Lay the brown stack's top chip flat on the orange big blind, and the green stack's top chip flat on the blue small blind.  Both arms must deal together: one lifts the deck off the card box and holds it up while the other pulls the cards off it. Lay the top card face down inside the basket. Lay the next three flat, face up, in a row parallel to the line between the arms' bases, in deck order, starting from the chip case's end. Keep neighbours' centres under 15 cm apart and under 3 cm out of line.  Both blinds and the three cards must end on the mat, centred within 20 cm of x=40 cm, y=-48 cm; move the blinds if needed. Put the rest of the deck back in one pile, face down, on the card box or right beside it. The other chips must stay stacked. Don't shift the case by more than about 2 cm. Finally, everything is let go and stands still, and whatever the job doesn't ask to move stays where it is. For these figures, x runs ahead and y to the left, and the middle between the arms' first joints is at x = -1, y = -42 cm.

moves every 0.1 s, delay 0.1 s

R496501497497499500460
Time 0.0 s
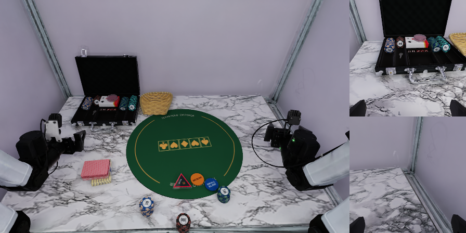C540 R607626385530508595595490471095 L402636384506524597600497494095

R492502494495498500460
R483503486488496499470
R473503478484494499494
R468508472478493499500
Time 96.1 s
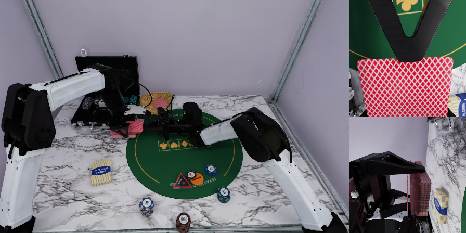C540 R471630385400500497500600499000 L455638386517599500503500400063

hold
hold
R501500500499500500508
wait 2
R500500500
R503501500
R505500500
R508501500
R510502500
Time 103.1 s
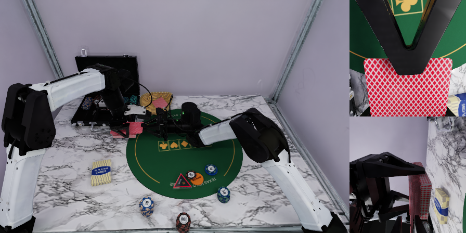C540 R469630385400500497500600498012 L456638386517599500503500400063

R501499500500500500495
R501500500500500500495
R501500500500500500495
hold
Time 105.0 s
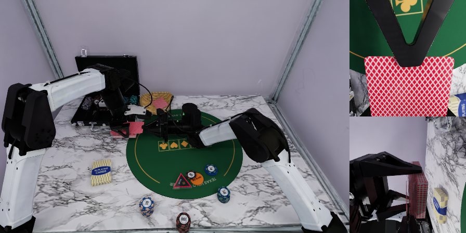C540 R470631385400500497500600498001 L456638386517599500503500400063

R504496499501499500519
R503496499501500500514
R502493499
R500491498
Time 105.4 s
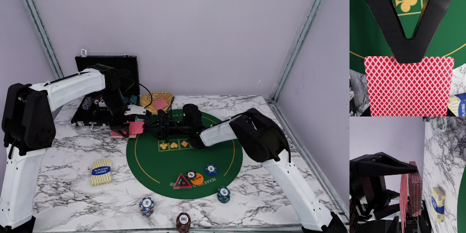C540 R471633385400501497501600497019 L456638386517599500503500400063

R499489499
R500489499
R502492499
R502497499
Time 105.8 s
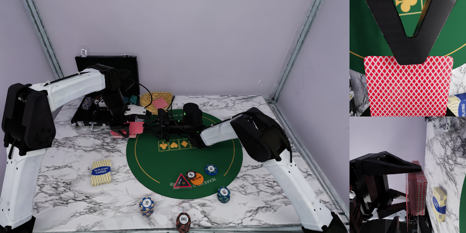C540 R471630385400500497500600499019 L456638386517599500503500400063

R501502500
R501504501
R501504501
R501504501
R501504501
R500504500
R500504500
R500504500
R500504500
R500504500
R500504500
R500503500
R500503500
R500503500
R500503500
R500502500
R500502500
R500503500
R500502500
R500502500
R500503500
R499503500
R500503500
R499502500
R497503500
R494503500
R494502500
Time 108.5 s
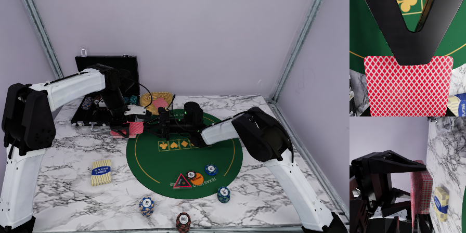C540 R472629385400500497500600499019 L456638386517599500503500400063

R494501500
R495497502
R496496502
R496495502
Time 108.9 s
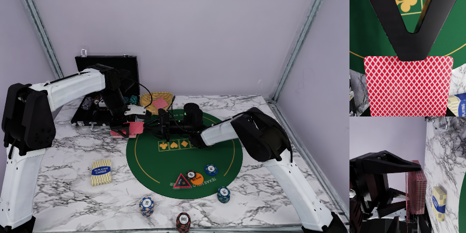C540 R472631385400501497501600498019 L456638386517599500503500400063

R496496502
R497497501
R498499500
hold
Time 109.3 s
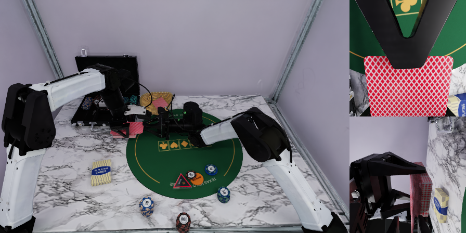C540 R471629385400500497500600500019 L456638386517599500503500400063

R499502499
hold
hold
hold
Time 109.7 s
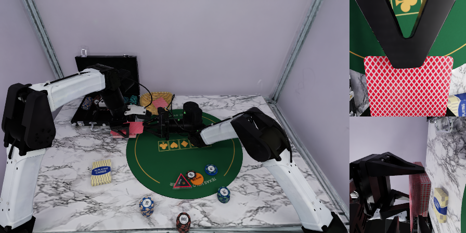C540 R471630385400500497500600499019 L456638386517599500503500400063

hold
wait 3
R500500501500500500495
R500500501500500500495
R500500500500500500495
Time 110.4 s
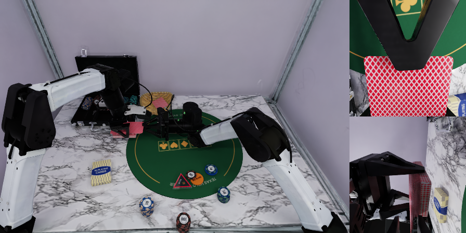C540 R471630385400500497500600499017 L456638386517599500503500400063

R500500500500500500495
R500499500500500500495
R500499500500500500495
R500499500500500500495
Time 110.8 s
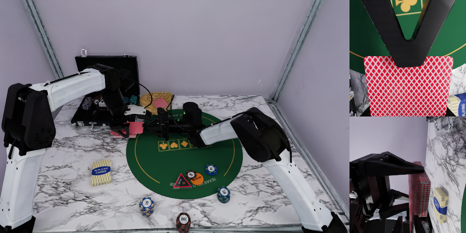C540 R471630385400500497500600499010 L456638386517599500503500400063

R500499500500500500495
R500499500500500500495
hold
hold
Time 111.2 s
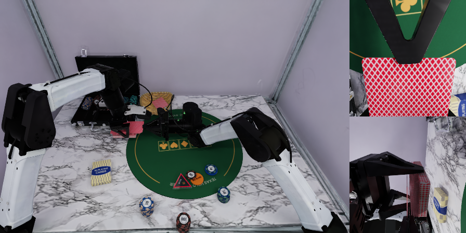C540 R471630385400501497501600499000 L456638386517599500503500400063

hold
hold
R500499500500500501508
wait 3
R503498500
R506498501
R507498500
R510499500
